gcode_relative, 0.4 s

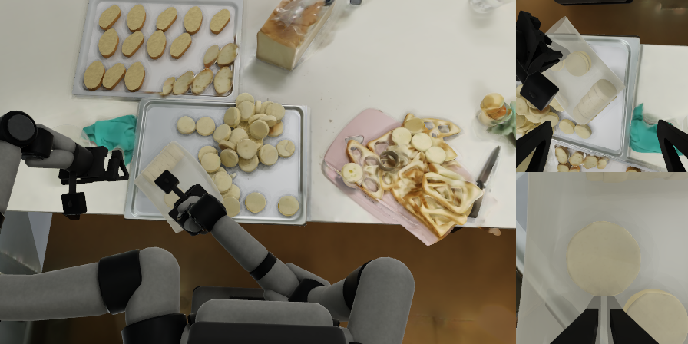R 329 193 18, 29 34 -90, 76 -65 0, 5. L 342 342 202, -1 -32 -95, 2 95 -32, 89. Camera -2 17 1204, 34 -1 -94, 1 -100 1

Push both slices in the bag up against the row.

T1 G91 G1 X11.6 Y9.8 Z-0.1 A4.0 B-3.4 C-0.4 S5.1
